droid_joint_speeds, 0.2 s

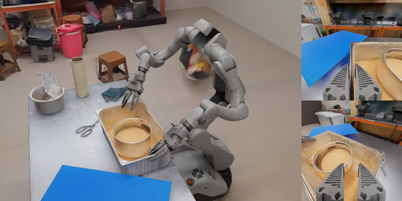R joints -21 -27 -27 -125 91 -78 -50, 540 41 189, 57 48 -67, 64 -77 -1, 55. L joints 69 27 -35 -131 -38 68 -3, 532 456 141, 82 5 -56, 6 -100 1, 23. Camera 918 1476 1248, -29 -77 -56, -94 35 0

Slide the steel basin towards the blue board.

[0.61, 0.54, -0.48, 0.88, 0.17, 0.00, -0.43, 0.55, 0.15, 0.08, -0.19, 0.11, -0.04, -0.14, -0.13, 1.00]
